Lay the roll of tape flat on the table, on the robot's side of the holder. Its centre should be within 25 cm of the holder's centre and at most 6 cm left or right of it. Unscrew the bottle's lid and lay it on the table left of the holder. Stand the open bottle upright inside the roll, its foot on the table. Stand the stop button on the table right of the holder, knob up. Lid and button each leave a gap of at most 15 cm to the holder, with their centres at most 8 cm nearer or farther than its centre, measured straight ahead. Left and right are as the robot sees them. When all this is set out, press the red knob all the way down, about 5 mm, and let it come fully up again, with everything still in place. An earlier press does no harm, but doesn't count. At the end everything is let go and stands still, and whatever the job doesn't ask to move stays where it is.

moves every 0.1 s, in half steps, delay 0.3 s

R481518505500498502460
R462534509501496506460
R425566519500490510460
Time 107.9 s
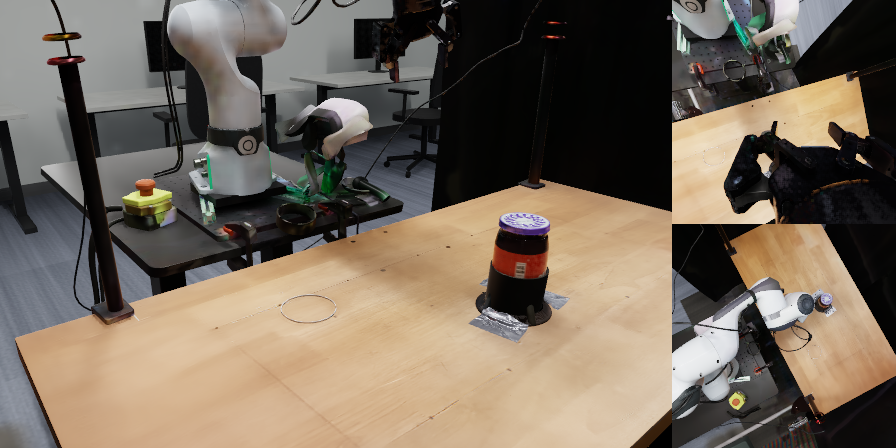C522 R535529487512594534591477533088e447428546

R394590521499486514464
R370608523499482516473
R357616527499480516483
R352618530497480516492
R350618531497478516500
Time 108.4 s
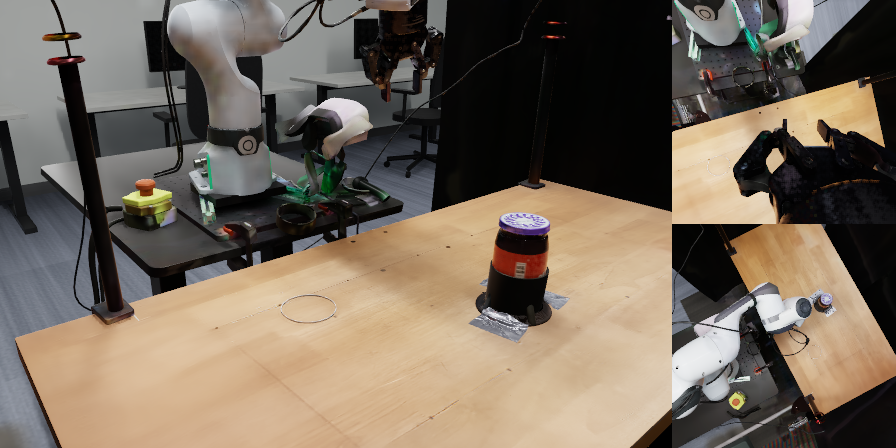C522 R525539490504593536592482536052e447428546

R351616534497478516500
R352616532497478516500
R363610528497480514500
R371604525499480514500
R395588517500484512500
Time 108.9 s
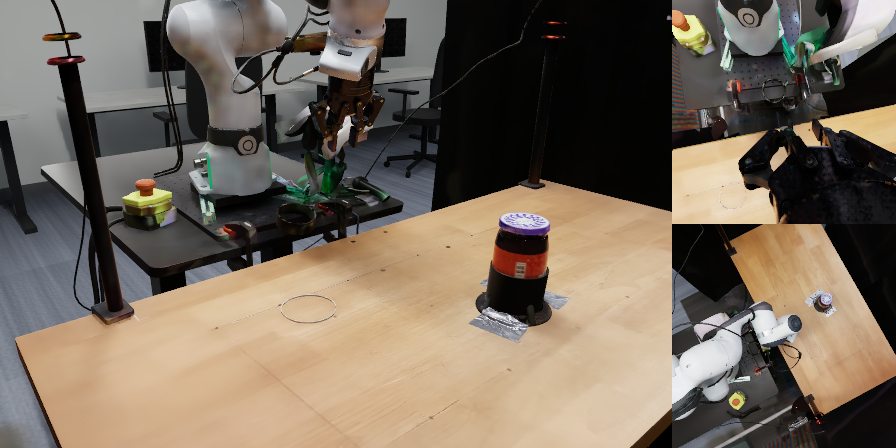C522 R499562497488592538589493546039e447428545

R414574513500486510500
R440552503499488506500
R460534499500490502500
R475518493500494500500
R486508489
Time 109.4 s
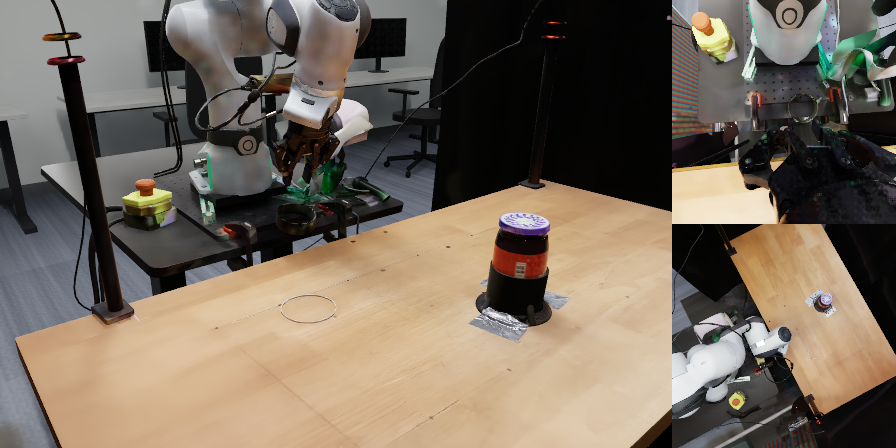C522 R478580503475590536584502554039e450428542

R490504488
R490504486
R490504486
R490504486
R492502490
R495502495
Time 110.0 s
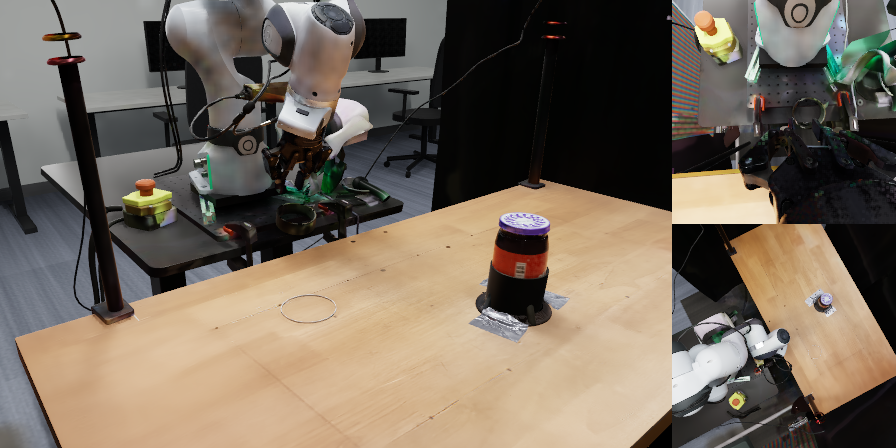C522 R476582503474589536583502555039e451428539

hold
hold
hold
hold
R494524509
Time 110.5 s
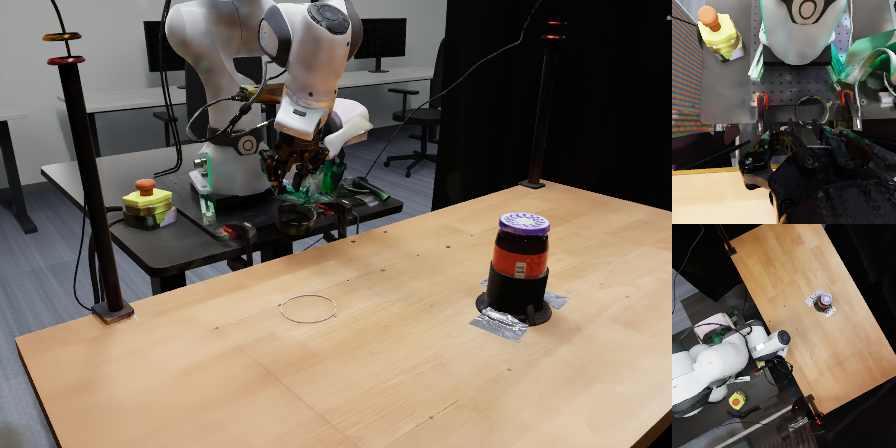C522 R475582502474590535583502556039e452428538

R487548518
R482562523
R479566527
R480562523
R482556519
R485550518
R487544516
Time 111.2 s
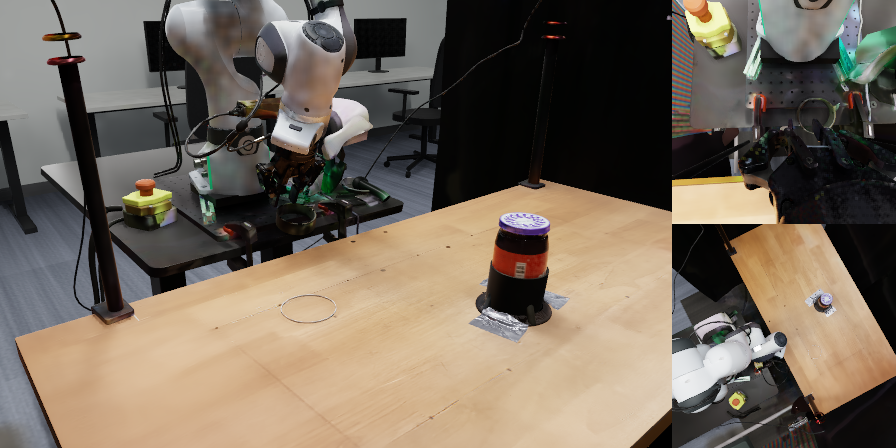C522 R472591506474590535582502557039e456430532

R490530510
R495518505
R498508500500502502461
R498502498498502502461
R501500496498502502464
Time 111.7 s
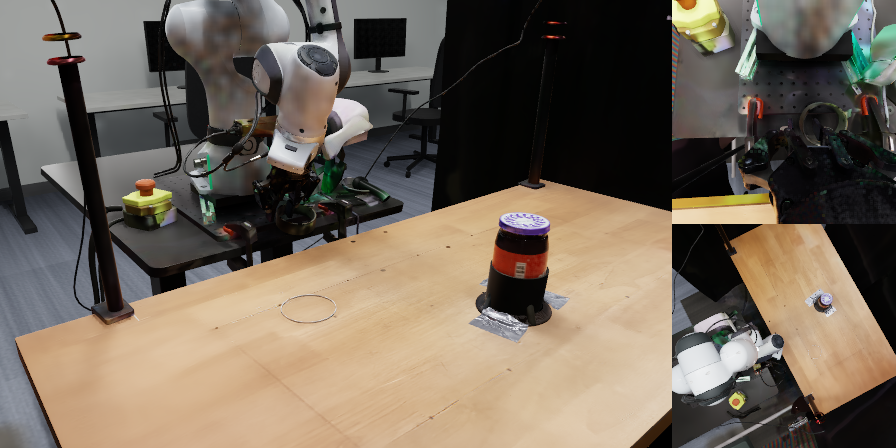C522 R470599509474590535582501557039e461432524

R501498496498502502473
R500498498500502502483
R500498498500502502492
hold
hold
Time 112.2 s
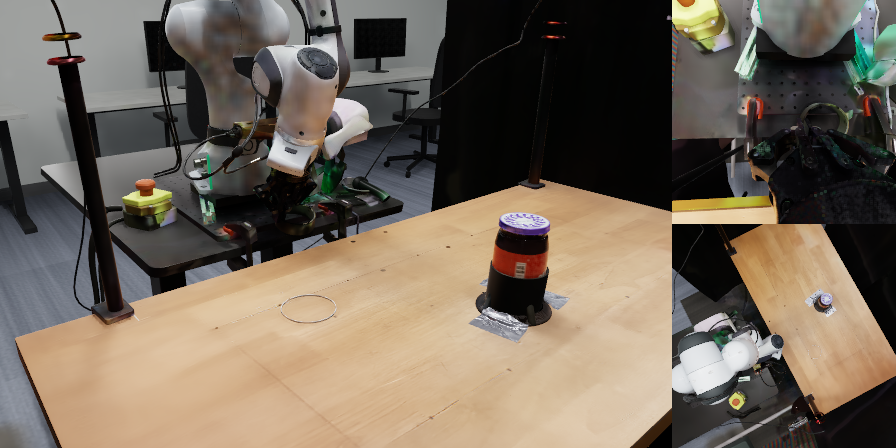C522 R470599509474590535582501558006e461432523

hold
hold
hold
hold
hold
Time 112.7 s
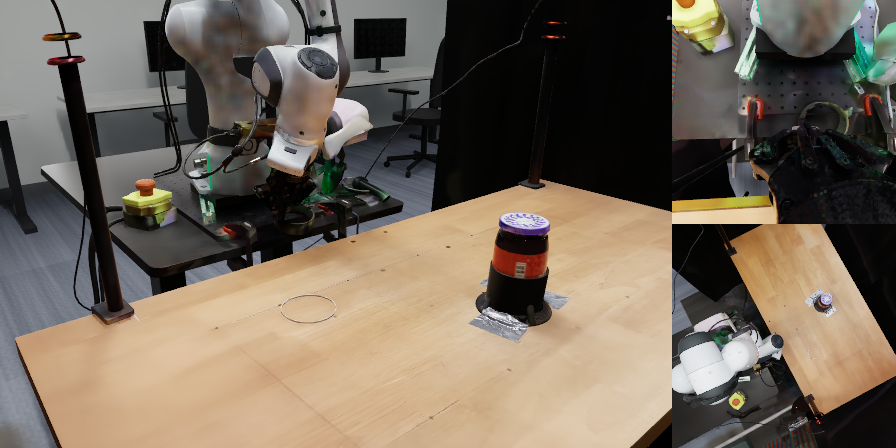C522 R470599508474590535582502557004e461432523

hold
hold
hold
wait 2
R503472496
R505444493
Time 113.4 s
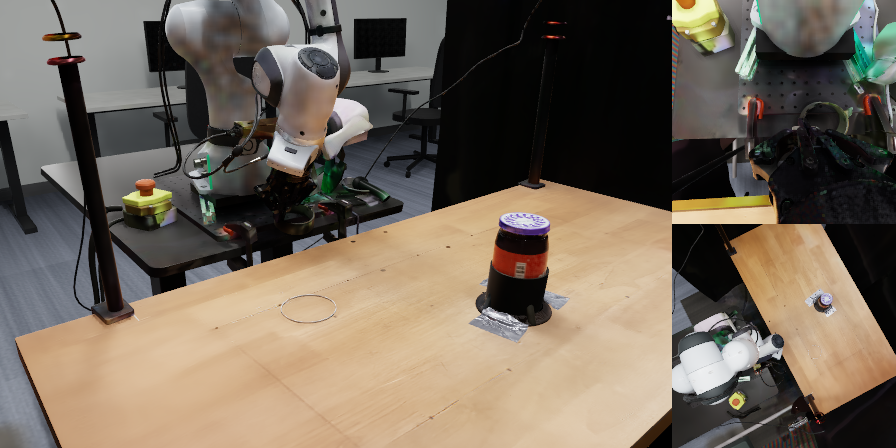C522 R470599508473590535582502557004e461432523

R525410474496500497497
R542382457493500495497
R578398427490500490497
R610426408486500487497
R634462401486500485497
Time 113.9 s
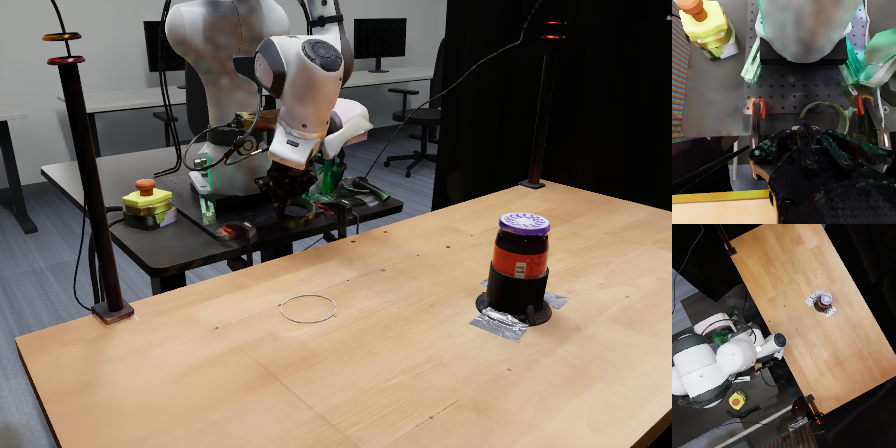C522 R471591505472589536582503557004e458431528

R646488401490502486497
R653504400494502489497
R657516397494502489497
R660522393494502489497
R662524392494502487497
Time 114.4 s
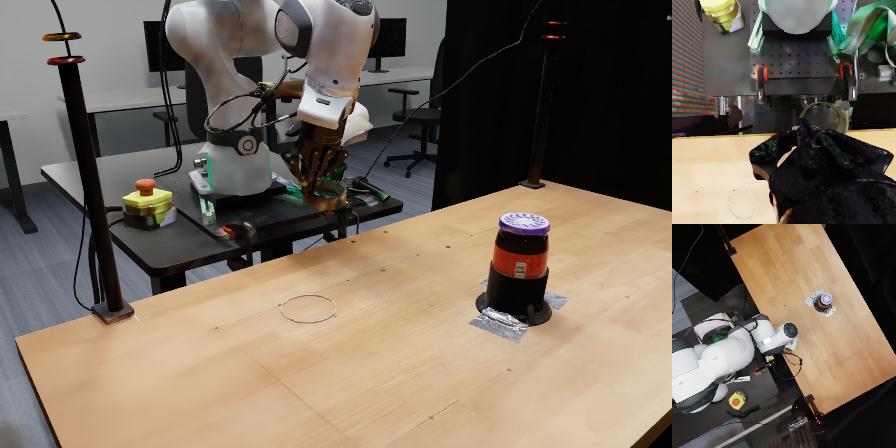C522 R488579487478594526582504557004e455429534

R663526390494502487497
R663528388492502486497
R648542401494502487497
R632556412496502489497
R598572441499502492497
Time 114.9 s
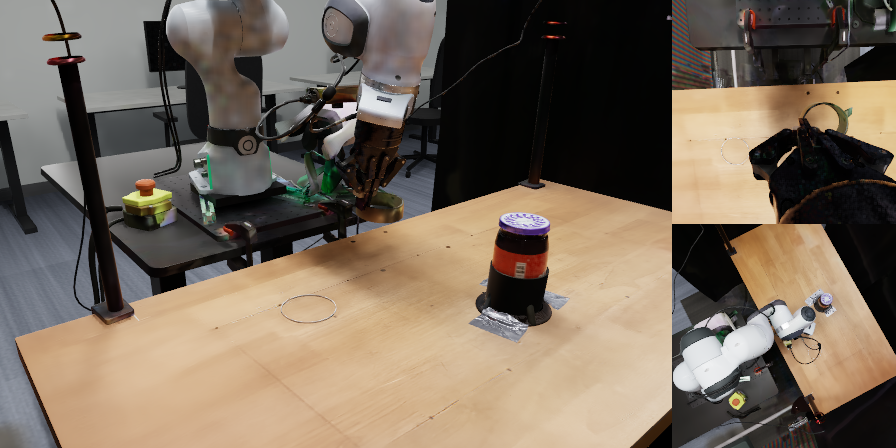C522 R512579465483597519582503557004e466435520

R570580464499502494497
R548574482
R538562495
R531550500
R528544501
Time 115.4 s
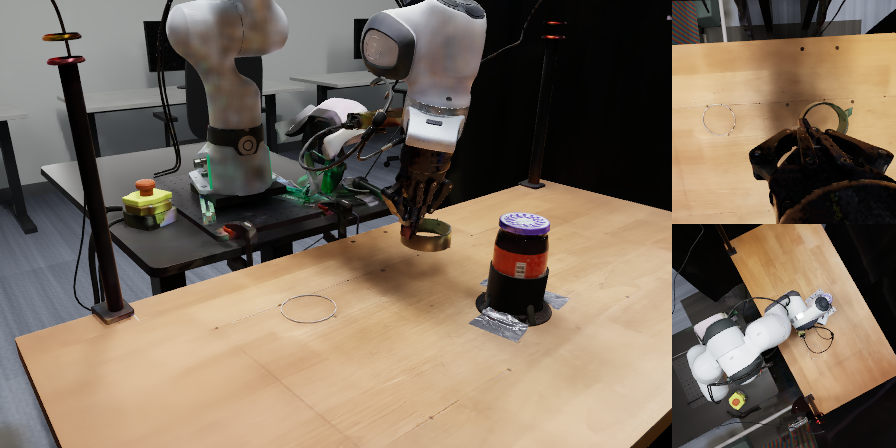C522 R528587451487598516583502556004e476444507

R526542503
R526542503
R524534504
R524524504
R522516502
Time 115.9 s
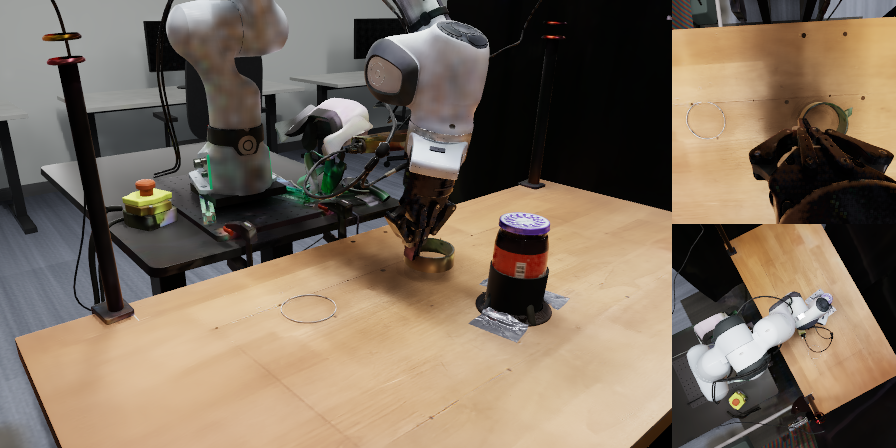C522 R529595450487598517583501556004e480448503

R522510502
R522510502
R520510504
R513508504
R506506503
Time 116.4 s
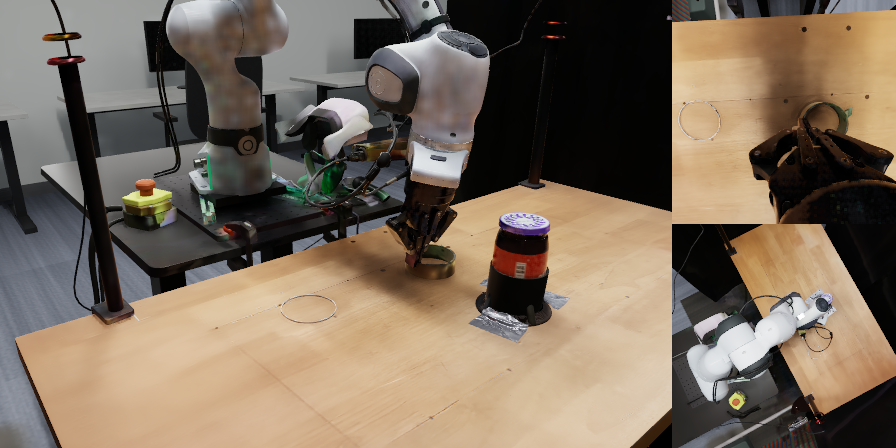C522 R531597450488598516583501556004e481450502

R502506502
R502506502
R502506502
R502502502502500498523
R502500502502500498523
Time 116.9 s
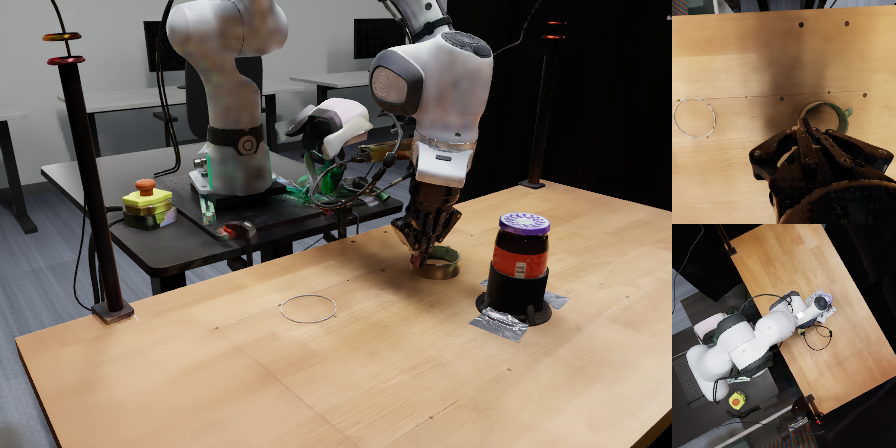C522 R532598451488598515583501556004e482450502

R502474502502500498521
R500444500500500498512
R505404497496524499500
R504370499494550501500
R504350501489578502540
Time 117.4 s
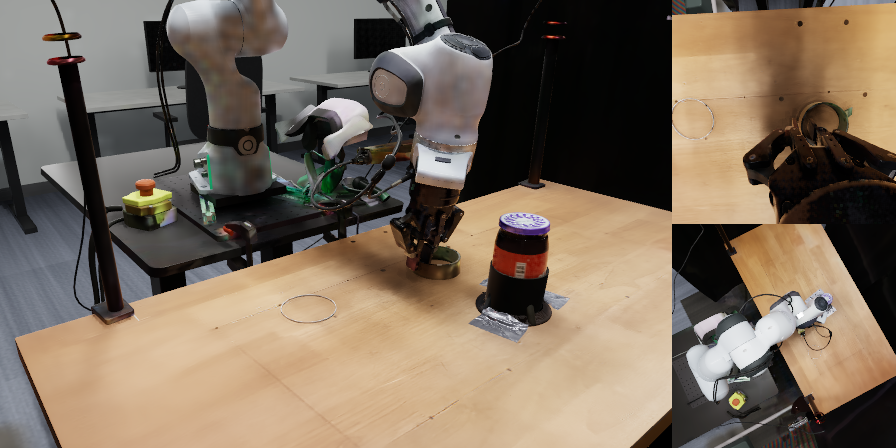C522 R533597450489598515583501556027e481449503

R504342503487594504540
R506350503487604504540
R508360503487608504540
R518382493489610504540
R528398483491610504532
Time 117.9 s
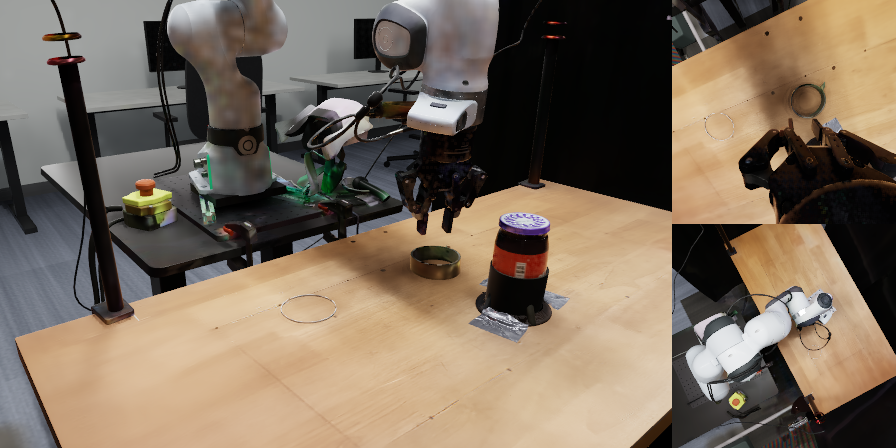C522 R538576445495599510599503513047e477443510

R548424460493610505523
R566446441493612505514
R575470426497604504505
R580490419499596504500
R573504422501580504500
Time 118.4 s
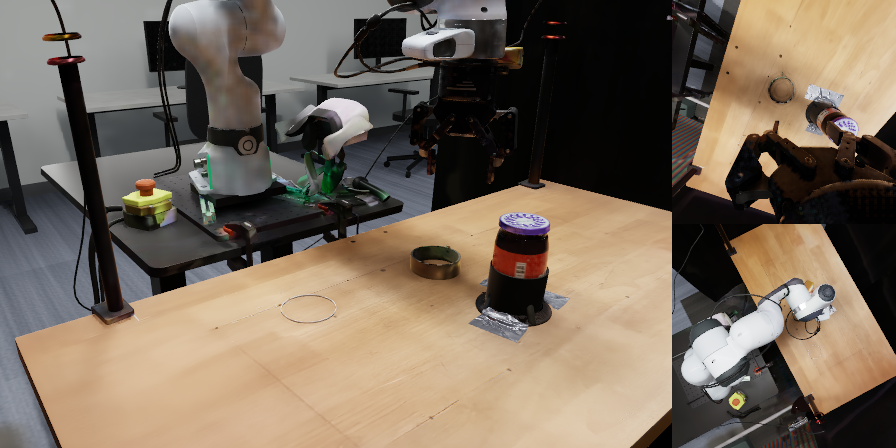C522 R547558439501600502583501444088e476440516

R568508431501568504500
R552506449503552505500
R539500463504538503500
R520494479506524503500
R506490489506514503500
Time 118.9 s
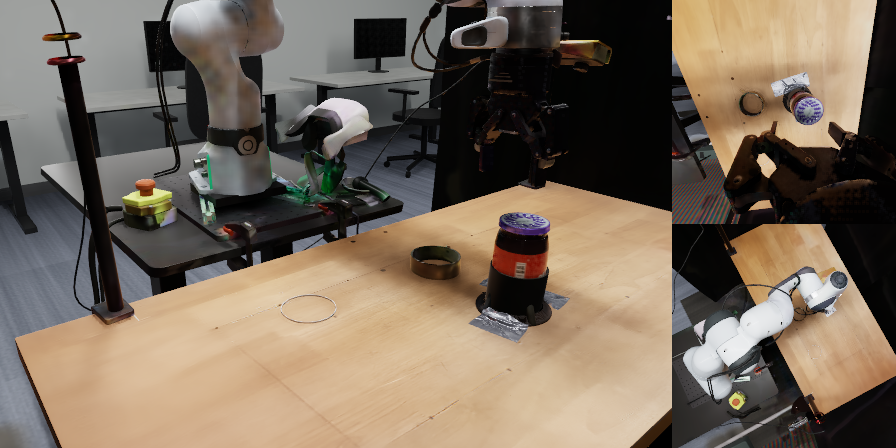C522 R560558427501600498548498412088e484446510

R496488497506506503500
R493486503506504501500
R491488506506502501500
R491488506506502501500
R491490506
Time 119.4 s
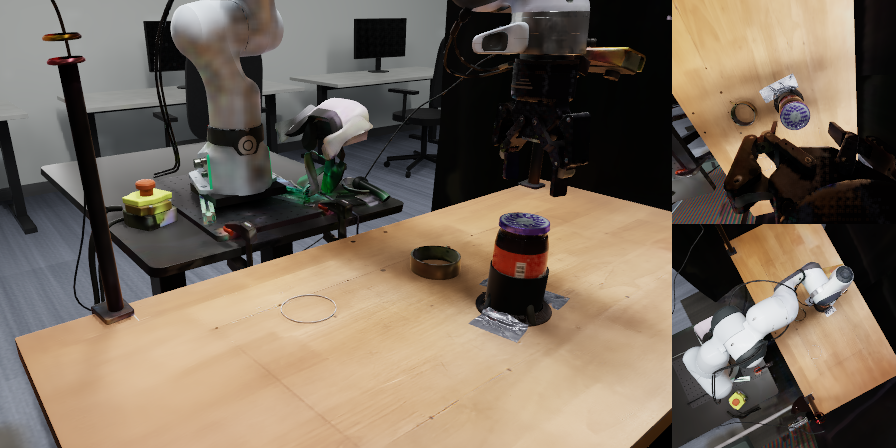C522 R564559422501600497537497407088e488451507

R493492505
R495494503
R497496504
R497496504
R498496502
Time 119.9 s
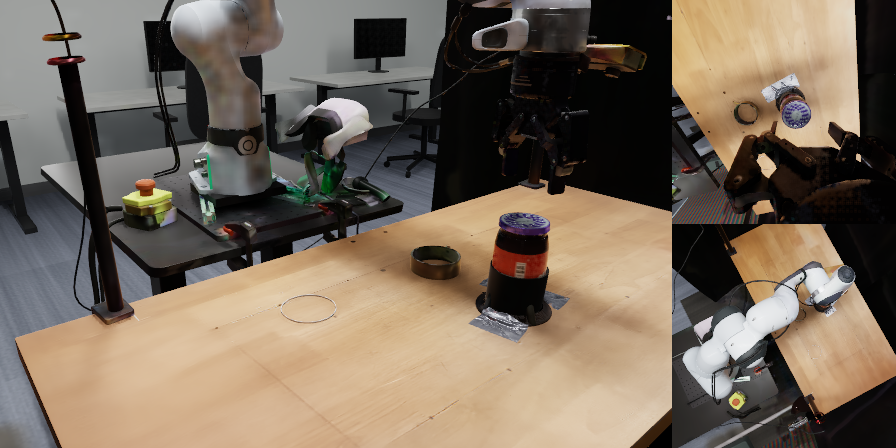C522 R564558423500600500536500407088e488451507

R498496502
R498498502
R498498502
hold
hold
R497502504
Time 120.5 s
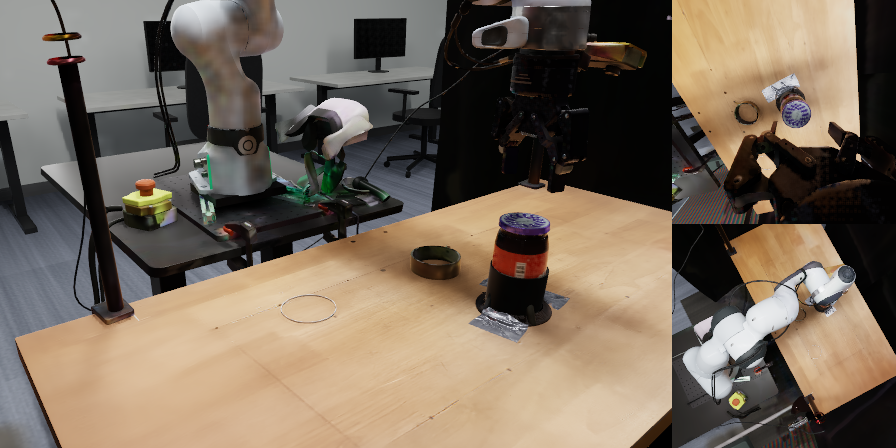C522 R564558423500600500536500407088e488451507

R497502504
R499502504
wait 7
R502526500
R502552502
R504568501
R507576497
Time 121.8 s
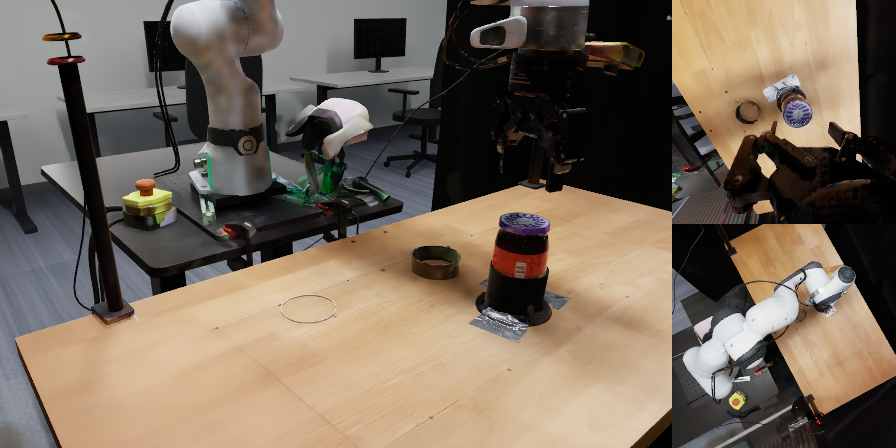C522 R563558423500600500536500407088e488450507

R508572491
R510564490
R510544488
R510528488
R510516488
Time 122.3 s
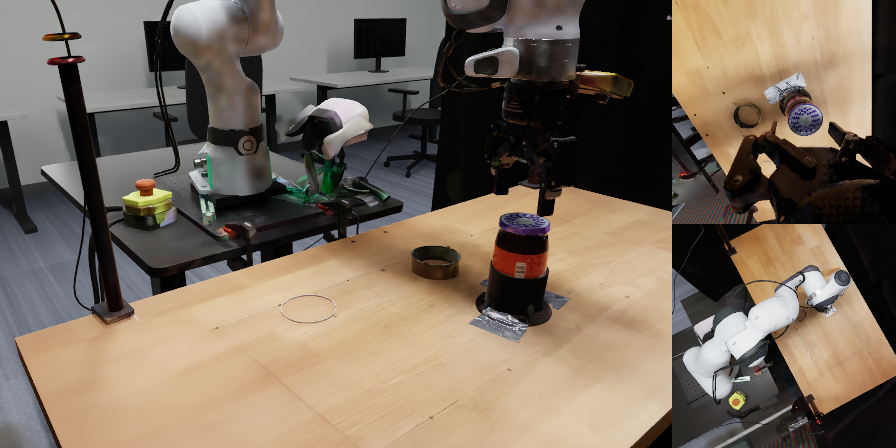C522 R562567425500600501536501407088e489452506

R510510488
R510510488
R510510488
R510510490498500500460
R508508491500500500460
